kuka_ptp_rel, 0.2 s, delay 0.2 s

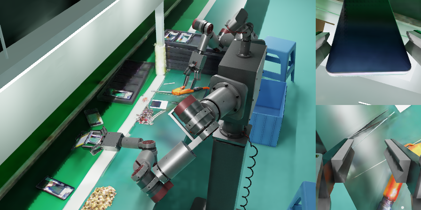R joints 137 -39 -96 -123 91 115 4, 276 -294 102, 18 38 -91, 91 -42 0, 39. L joints 58 52 -13 -96 39 68 52, 587 341 87, 96 -6 -27, -3 95 -31, 79. Camera -254 1518 1251, 31 -77 -56, -93 -37 0

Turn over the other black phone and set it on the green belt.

R: GRIP(39.7)
L: PTP_REL {A1 -1.42, A2 0.62, A3 1.57, A4 1.90, A5 -2.76, A6 -0.60, A7 3.87}
L: GRIP(74.1)
